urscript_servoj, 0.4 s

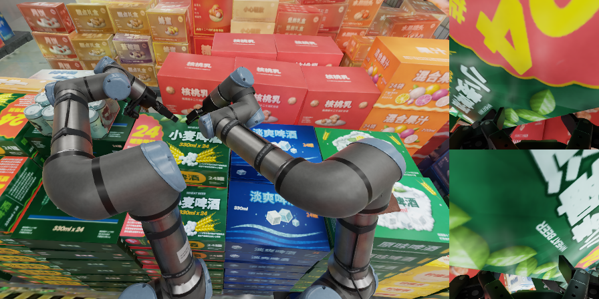R joints -57 -112 -81 -45 114 176, 645 147 1229, 18 61 -78, -73 61 31, 85. L joints -64 -109 -74 -100 53 -99, 651 236 1239, 12 -62 -78, 80 52 -29, 85. Camera -88 29 1857, 67 -1 -74, 1 -100 2
servoj([-0.9906, -1.9612, -1.4101, -0.7841, 1.9892, 3.0664]) # right
rq_move(8) # right
servoj([-1.1189, -1.8956, -1.2841, -1.7421, 0.9181, -1.7289]) # left
rq_move(7) # left

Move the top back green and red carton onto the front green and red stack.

servoj([-0.9821, -1.9422, -1.4354, -0.7857, 1.9870, 3.0749]) # right
rq_move(9) # right
servoj([-1.1109, -1.8759, -1.3131, -1.7544, 0.9270, -1.7190]) # left
rq_move(8) # left
